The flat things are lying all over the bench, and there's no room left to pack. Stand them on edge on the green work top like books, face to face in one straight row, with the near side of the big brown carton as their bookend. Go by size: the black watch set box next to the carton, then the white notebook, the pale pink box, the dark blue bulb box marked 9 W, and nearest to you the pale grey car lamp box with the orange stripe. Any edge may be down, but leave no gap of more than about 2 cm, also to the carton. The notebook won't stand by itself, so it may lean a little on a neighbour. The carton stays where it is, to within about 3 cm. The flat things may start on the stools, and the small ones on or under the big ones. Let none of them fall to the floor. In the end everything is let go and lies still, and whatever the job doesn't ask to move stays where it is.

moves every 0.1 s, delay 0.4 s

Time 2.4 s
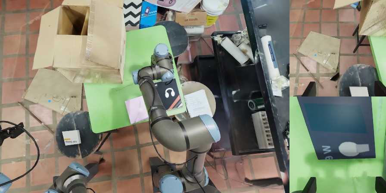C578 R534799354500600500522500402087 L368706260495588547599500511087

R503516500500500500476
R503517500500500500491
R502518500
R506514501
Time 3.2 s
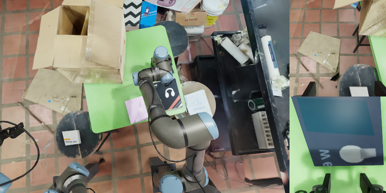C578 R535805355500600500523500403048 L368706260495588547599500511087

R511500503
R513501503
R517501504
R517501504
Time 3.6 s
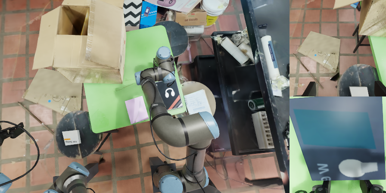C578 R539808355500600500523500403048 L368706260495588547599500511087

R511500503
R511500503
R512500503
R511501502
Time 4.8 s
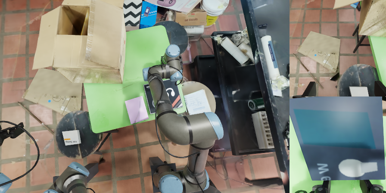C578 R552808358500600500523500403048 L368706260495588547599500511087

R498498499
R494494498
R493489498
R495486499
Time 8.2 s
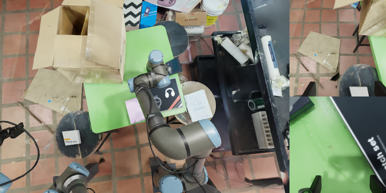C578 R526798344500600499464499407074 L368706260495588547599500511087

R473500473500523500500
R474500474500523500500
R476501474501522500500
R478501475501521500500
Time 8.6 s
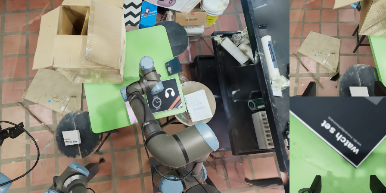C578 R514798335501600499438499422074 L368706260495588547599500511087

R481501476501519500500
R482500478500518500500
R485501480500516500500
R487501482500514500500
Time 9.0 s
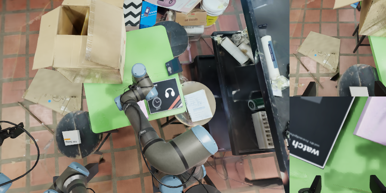C578 R505798325501600499418500442074 L368706260495588547599500511087

R490501484501512500500
R491500488501510500500
R494501491501507500500
R496501495500504500500
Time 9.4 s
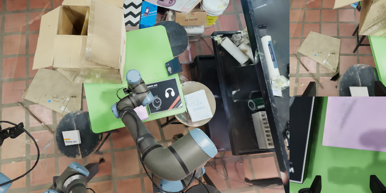C578 R498798318500600499408500462074 L368706260495588547599500511087

R499501498
hold
hold
hold
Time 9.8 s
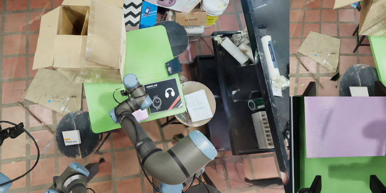C578 R495798314501600500404501473074 L368706260495588547599500511087

hold
R500505499
R500509499500501500500
R501514498
R501516498
R501517497
R500517497
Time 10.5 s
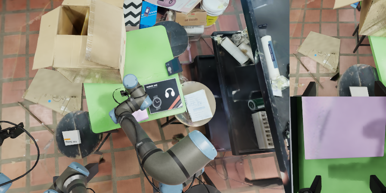C578 R495799313500600500404500474074 L368706260495588547599500511087

R500517498
R500517499
R502512495
R504508490
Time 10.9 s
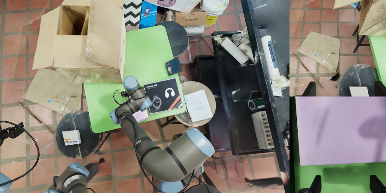C578 R495804313500600500403500474074 L368706260495588547599500511087

R505503486
R504500486
R504499485
R504500485
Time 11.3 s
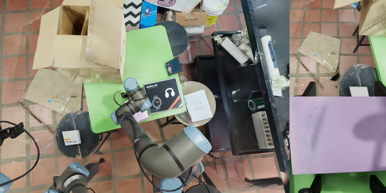C578 R495809312500600500403500474074 L368706260495588547599500511087

R504500485
R504500485
R505499485
R505499485
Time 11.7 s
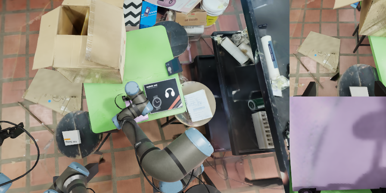C578 R497809306501600500403501474074 L368706260495588547599500511087

R505499485
R504500485
R504500485
R504500485
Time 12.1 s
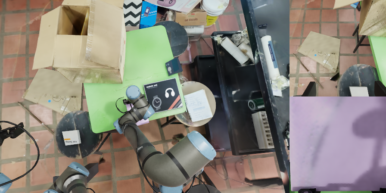C578 R499809301501600500403500474074 L368706260495588547599500511087

R503499490
R502499495
R500499500
R499497503
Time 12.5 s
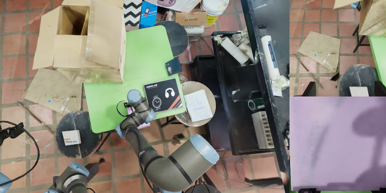C578 R500809296501600500403500474074 L368706260495588547599500511087

R498494506
R498490507
R500488505
R500486502
R500486501
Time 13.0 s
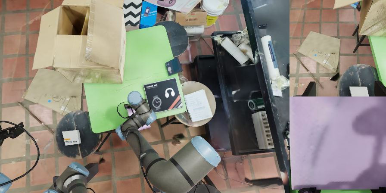C578 R500809294500600500403500474074 L368706260495588547599500511087

R500486501
R500485501
R500485501
R500485501
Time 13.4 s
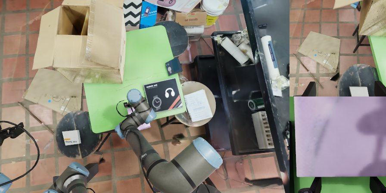C578 R500805296501600500403500474074 L368706260495588547599500511087

R500491501
R501496501
hold
hold
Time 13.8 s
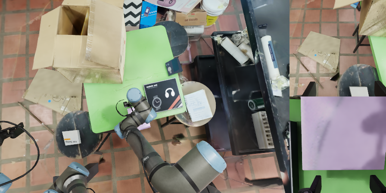C578 R500800296501600500403500474074 L368706260495588547599500511087

hold
R505499512
R520499542500501500500
R543500580
R571503606499503500500
R590506608
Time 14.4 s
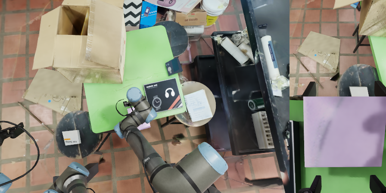C578 R500798296500600500403500474074 L368706260495588547599500511087

R594509591500503500500
R570509558
R535506526
R509502506
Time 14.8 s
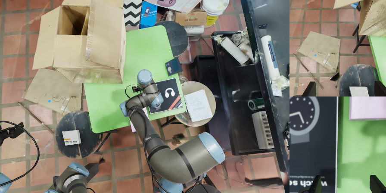C578 R518798324500600500403500476074 L368706260495588547599500511087

hold
hold
hold
hold
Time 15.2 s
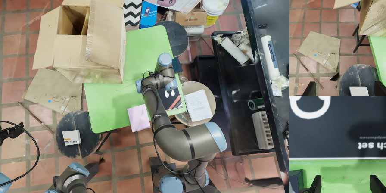C578 R541800344500600500402500478074 L368706260495588547599500511087

R500505499
R499510498500501500500
R499514498
R499516497
R500516497
R500517497
R501514496
R501512494
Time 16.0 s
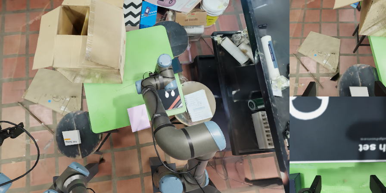C578 R541803343500600500402500479074 L368706260495588547599500511087

R502506489
R503503487
R504500485
R504499485
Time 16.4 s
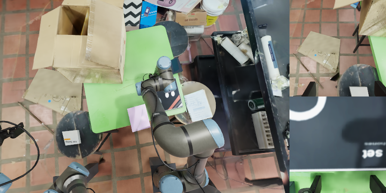C578 R541808342500600500402500479074 L368706260495588547599500511087

R504499484
R503498485
R503498485
R503499485
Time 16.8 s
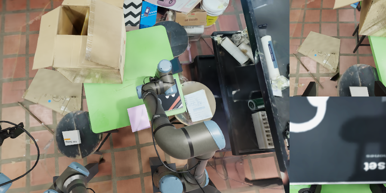C578 R542810337500600500402500479074 L368706260495588547599500511087

R504499485
R503499485
R503498485
R503499485
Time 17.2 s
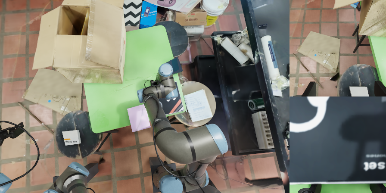C578 R543810332500600500402500479075 L368706260495588547599500511087

R504499485
R504499485
R504499485
R503499485
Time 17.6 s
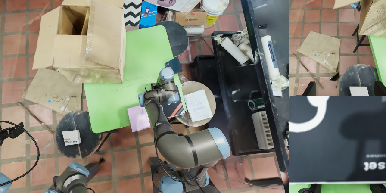C578 R544810327500600500402500479075 L368706260495588547599500511087

R503499485
R503499485
R502499490
R501499495
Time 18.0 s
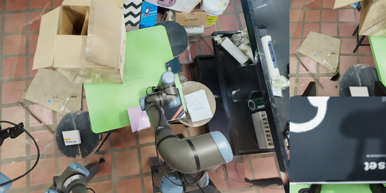C578 R546810321500600500402500479075 L368706260495588547599500511087

R499495503
R498491507
R498487508
R499485505
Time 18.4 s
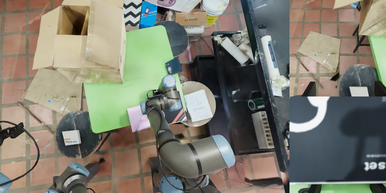C578 R546810316500600500402500479075 L368706260495588547599500511087

R499484502
R499483501
R500484501500499501493
R500484501501498502493
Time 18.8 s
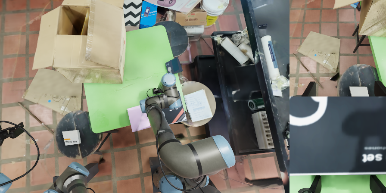C578 R546807318500600500402500479075 L368706260495588547599500511087

R502485500504493506492
R503487498507490510500
R505488496508486512500
R504488496508486512500
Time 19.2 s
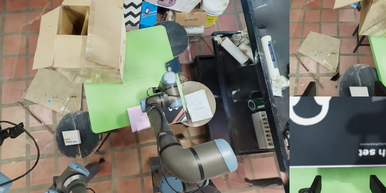C578 R546802319500600500402500478071 L368706260495588547599500511087

R503492498505491507500
R502496499503497504500
hold
hold
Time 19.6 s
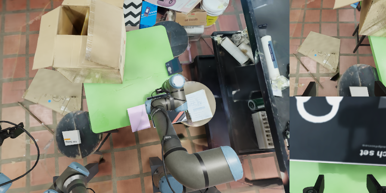C578 R547797318488599507407491466066 L368706260495588547599500511087

hold
R502499498500499501500
R508498492502498503500
R517497482504495507500
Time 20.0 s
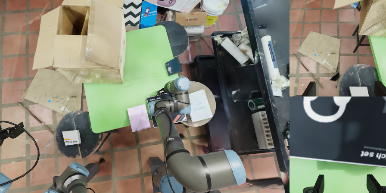C578 R547796317483598510409488460066 L368706260495588547599500511087

R526494472507493511500
R531491463509491514500
R532487456513490516500
R531483450517490516500
R528479447521489515500
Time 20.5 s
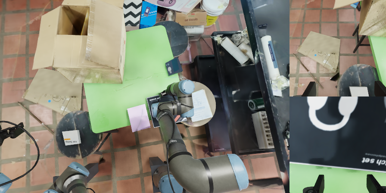C578 R550796315479597512410486458066 L368706260495588547599500511087

R524475445524490512500
R519473445526491510500
R514472447526492508500
R509474451525493506500
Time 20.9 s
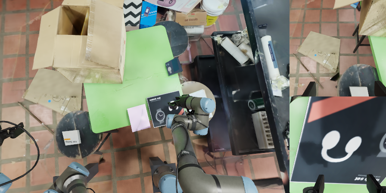C578 R562791297457587525421478442066 L368706260495588547599500511087

R505476458522495503500
R502481468517497501500
R501488480511498500500
R501495492505499500500
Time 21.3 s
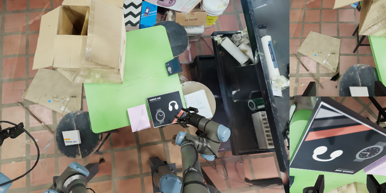C578 R568781277444570544431490429066 L368706260495588547599500511087

R500499498
hold
hold
hold
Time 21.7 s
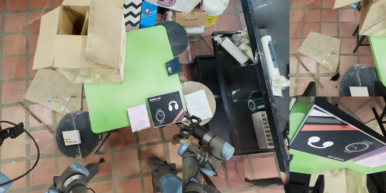C578 R568775266441560555434504425066 L368706260495588547599500511087

hold
R500506499505497497500
R501511499510494493500
R502515499514492490500
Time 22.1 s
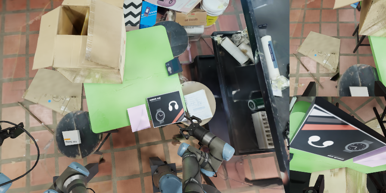C578 R568775266441559555434504425066 L368706260495588547599500511087

R502515499515491490500
R502515499515491490500
R502515498515491490500
R502515499515492490500
R502516499515492490500
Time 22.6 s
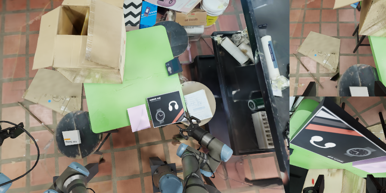C578 R569778266443558558440519422066 L368706260495588547599500511087

R502516499515491490500
R502515498515491490500
R502515498515491490500
R502515499515492490500
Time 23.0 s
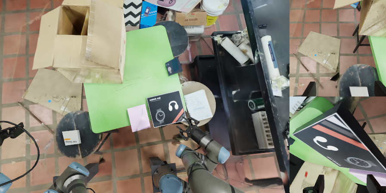C578 R569784266443554562453541422066 L368706260495588547599500511087

R502515499515492490500
R502515499515491490500
R502515499515491490500
R503515499516491490500
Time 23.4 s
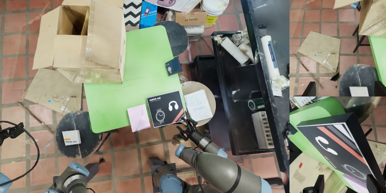C578 R570789265443550565467558426066 L368706260495588547599500511087

R503515499516492490500
R503515499516492490500
R502515499515492490500
R502515499515491490500
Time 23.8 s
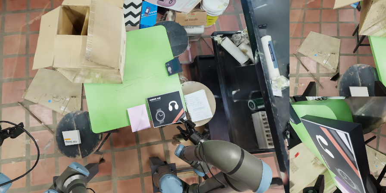C578 R570795265442545568486576437066 L368706260495588547599500511087

R498513502510494493500
R495510506505497496500
R491507510
R491506511
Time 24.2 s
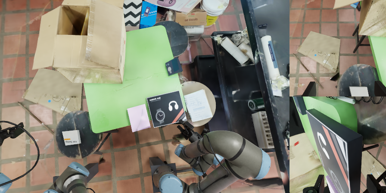C578 R571800264440539570502588452066 L368706260495588547599500511087

R490506511
R490506510
R490506511
R490506511
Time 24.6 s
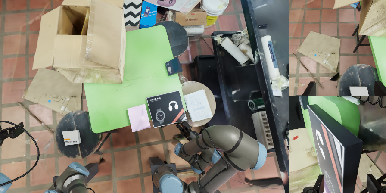C578 R569804267440538570509591458066 L368706260495588547599500511087

R490507511
R490507510
R494501507500500500488
R498496504500500500488
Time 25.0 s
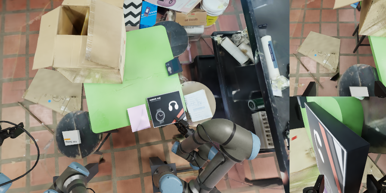C578 R566806270440538570509591458066 L368706260495588547599500511087

R501489501501500500486
R501486500
R501483500500500500494
R501483500
